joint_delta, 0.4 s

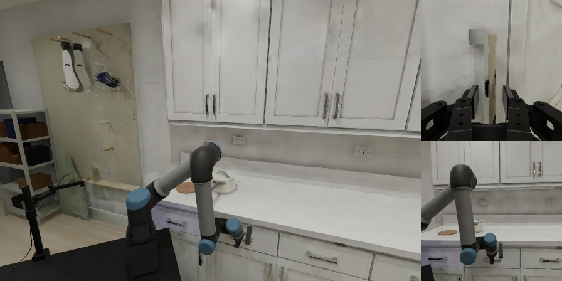R joints -217 -38 122 -177 -50 4, 561 -58 -137, 41 49 -77, -49 -59 -64, 28. Camera 34 -975 724, 34 91 -22, 94 -34 0

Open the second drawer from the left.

R484520500496500478500
